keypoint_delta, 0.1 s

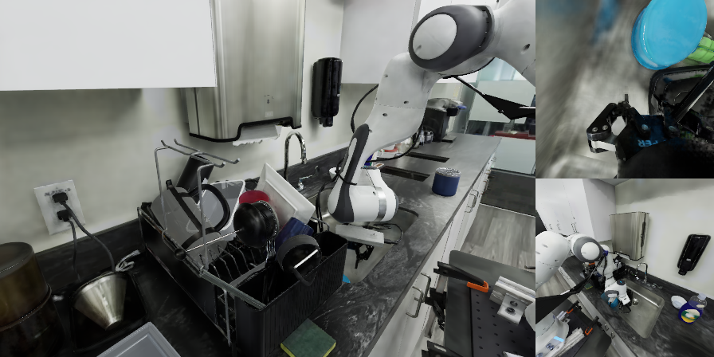R 269 578 723, -5 100 1, -95 -5 30, 55. Camera 464, 0 35 94, 100 0 0

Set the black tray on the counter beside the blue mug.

R501501501494501504503500501
